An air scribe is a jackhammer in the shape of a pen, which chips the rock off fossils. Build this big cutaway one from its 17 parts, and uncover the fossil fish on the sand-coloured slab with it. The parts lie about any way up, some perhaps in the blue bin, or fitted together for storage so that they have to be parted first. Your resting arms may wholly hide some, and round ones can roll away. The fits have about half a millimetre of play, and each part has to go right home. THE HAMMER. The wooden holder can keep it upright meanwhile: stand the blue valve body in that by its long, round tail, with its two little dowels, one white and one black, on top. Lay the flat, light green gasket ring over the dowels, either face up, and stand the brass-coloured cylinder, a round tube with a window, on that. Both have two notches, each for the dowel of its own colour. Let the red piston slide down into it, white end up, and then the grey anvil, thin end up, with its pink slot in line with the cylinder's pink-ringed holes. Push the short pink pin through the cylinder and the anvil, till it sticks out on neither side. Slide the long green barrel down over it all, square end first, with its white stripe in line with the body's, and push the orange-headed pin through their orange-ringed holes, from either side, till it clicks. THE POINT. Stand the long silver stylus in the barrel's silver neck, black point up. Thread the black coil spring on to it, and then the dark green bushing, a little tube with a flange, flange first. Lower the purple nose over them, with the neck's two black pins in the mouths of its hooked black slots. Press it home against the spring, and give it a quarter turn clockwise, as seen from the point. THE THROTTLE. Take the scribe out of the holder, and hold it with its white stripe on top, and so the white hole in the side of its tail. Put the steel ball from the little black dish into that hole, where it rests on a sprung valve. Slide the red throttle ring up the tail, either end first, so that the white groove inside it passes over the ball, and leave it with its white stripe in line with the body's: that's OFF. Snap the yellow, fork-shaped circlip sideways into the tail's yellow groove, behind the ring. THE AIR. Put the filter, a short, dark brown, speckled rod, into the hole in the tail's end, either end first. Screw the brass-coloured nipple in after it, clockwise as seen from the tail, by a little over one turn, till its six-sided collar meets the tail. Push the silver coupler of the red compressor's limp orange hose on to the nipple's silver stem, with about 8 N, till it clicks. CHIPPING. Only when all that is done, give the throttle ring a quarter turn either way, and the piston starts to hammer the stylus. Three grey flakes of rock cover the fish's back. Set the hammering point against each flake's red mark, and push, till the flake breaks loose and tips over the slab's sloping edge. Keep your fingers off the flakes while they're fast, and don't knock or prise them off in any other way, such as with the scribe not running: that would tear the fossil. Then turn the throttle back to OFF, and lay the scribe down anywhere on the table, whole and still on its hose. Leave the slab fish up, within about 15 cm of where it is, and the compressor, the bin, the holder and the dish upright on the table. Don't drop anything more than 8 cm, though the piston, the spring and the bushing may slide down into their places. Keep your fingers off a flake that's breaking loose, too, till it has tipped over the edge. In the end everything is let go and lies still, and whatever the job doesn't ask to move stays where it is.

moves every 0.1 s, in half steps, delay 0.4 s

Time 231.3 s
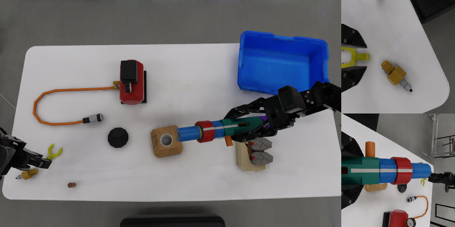C575 R535664282422561484480500598046e591570237 L387707263500600500410500543032e387572223

L502510502
L504508504
L504504504500502500474
L504500504500502500474
L504500502500500500482
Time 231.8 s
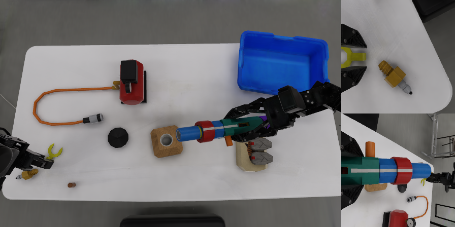C575 R535664282422561484480500598046e591570237 L386711263500600500410500543032e388574224

L502500502500500498494
L502500502500500498494
L502500502500500500494
hold
hold
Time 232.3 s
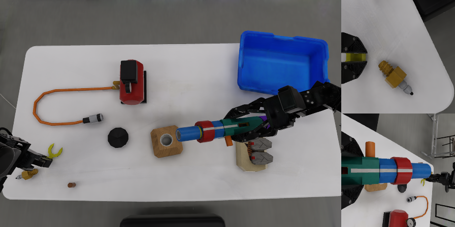C575 R535664282422561484480500598046e591570237 L387711263499600500410500544013e388575225

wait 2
L500494498
L500486500
L506470500502500498490
L514458499502500494490
L546452493499498484490
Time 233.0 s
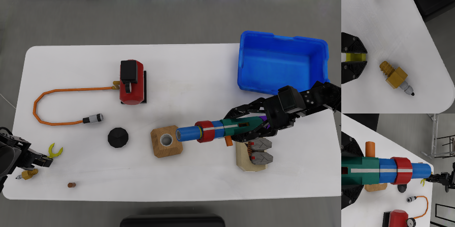C575 R535664282422561484480500598046e591570237 L387711263500600500410500544013e388575224

L575450489498496476490
L597452484500494470490
L605456483502494468490
L603460481502494470490
L597464484500494472490
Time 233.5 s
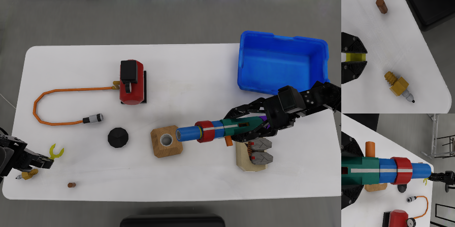C575 R535664282422561484480500598046e591570237 L394703261508600498410508543013e385570221

L601464485502494472490
L607462485502494472490
L609462483502492472490
L607462485502492472490
L599466483502492474490
